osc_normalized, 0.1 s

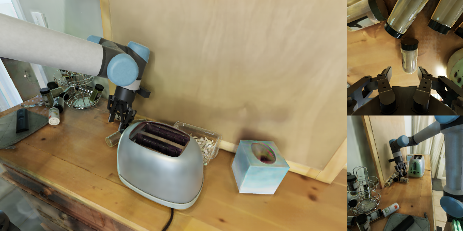R 451 -135 88, -34 20 -92, -25 -96 -11, 54. Camera 35 -561 526, 75 34 -57, 44 -90 5

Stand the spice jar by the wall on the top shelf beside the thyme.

[-0.001, 0.003, 0.000, 0.003, -0.004, 0.007, -0.27]
